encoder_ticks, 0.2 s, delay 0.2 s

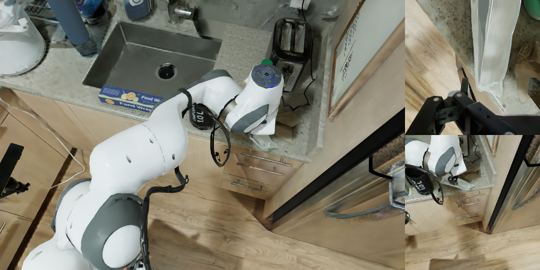R joints 31 48 -52 -82 38 122 86, 753 -97 107, 17 -7 -98, 91 -38 18, 74. Camera 274 -125 942, 39 20 -90, 46 -89 0
2396,2589,1462,1114,2481,3436,3023,74

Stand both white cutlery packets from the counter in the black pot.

2309,2622,1534,1155,2534,3430,2986,74
